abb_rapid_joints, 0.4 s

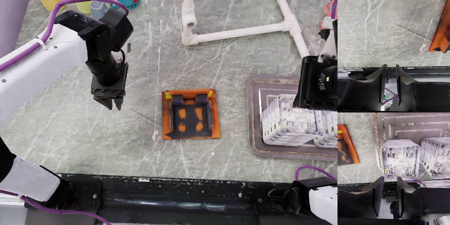R joints 10 66 68 -71 6 13, 207 -277 200, 37 -3 -93, -8 -100 0, 30. L joints -27 97 75 -68 0 -24, 232 168 112, 0 0 -100, -5 -100 0, 21. Camera -2 7 706, 34 3 -94, 3 -100 -2
T_ROB_R: MoveAbsJ [10.0,65.9,67.9,-71.4,5.6,13.4], vmax, fine, tool0;
T_ROB_R: g_MoveTo 30.2;
T_ROB_L: MoveAbsJ [-26.8,97.0,74.8,-68.4,0.1,-24.0], vmax, fine, tool0;
T_ROB_L: g_MoveTo 20.7;

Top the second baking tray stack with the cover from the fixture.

T_ROB_R: MoveAbsJ [9.6,65.0,70.1,-74.5,4.8,11.8], vmax, fine, tool0;
T_ROB_L: g_MoveTo 20.3;
